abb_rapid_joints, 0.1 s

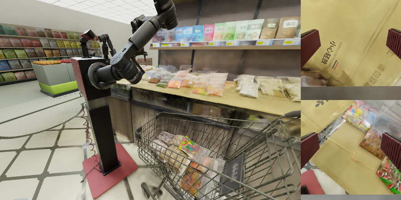R joints 48 50 0 -96 104 67 32, 404 5 253, 46 50 -74, 84 -52 16, 83. L joints 12 41 -84 -114 -98 142 -41, 379 449 151, 28 -3 -96, -65 -74 -17, 86. Camera -266 -973 360, 58 71 -40, 78 -63 0
T_ROB_R: MoveAbsJ [48.3,49.8,0.3,-96.2,103.7,67.0,31.8], vmax, fine, tool0;
T_ROB_R: g_MoveTo 83.1;
T_ROB_L: MoveAbsJ [11.5,40.9,-83.9,-114.1,-98.4,142.0,-40.8], vmax, fine, tool0;
T_ROB_L: g_MoveTo 85.6;

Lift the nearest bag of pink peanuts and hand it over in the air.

T_ROB_R: MoveAbsJ [47.8,51.4,2.0,-96.1,103.6,66.4,31.4], vmax, fine, tool0;
T_ROB_R: g_MoveTo 85.6;
